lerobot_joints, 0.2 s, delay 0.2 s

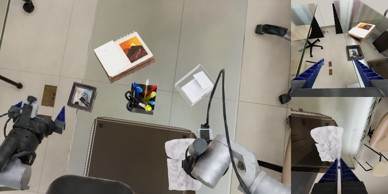R joints -36 -79 56 -130 -63 73 -34, 211 -276 76, 1 1 -100, 12 -99 -1, 9. L joints 25 11 -5 -134 14 46 96, 343 219 105, 81 -13 -58, -17 -99 -2, 103. Camera 163 -99 1359, 19 2 -98, 14 -99 1
{"right_j1.pos": -35.7, "right_j2.pos": -78.8, "right_j3.pos": 56.3, "right_j4.pos": -130.4, "right_j5.pos": -63.3, "right_j6.pos": 73.5, "right_j7.pos": -33.8, "right_grip.pos": 9, "left_j1.pos": 25.4, "left_j2.pos": 11.1, "left_j3.pos": -5.3, "left_j4.pos": -134.0, "left_j5.pos": 13.5, "left_j6.pos": 46.2, "left_j7.pos": 96.3, "left_grip.pos": 100}

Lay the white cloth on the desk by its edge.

{"right_j1.pos": -24.9, "right_j2.pos": -86.8, "right_j3.pos": 52.0, "right_j4.pos": -120.0, "right_j5.pos": -67.9, "right_j6.pos": 60.8, "right_j7.pos": -44.7, "right_grip.pos": 0, "left_j1.pos": 25.4, "left_j2.pos": 11.1, "left_j3.pos": -5.3, "left_j4.pos": -134.0, "left_j5.pos": 13.5, "left_j6.pos": 46.2, "left_j7.pos": 96.3, "left_grip.pos": 100}
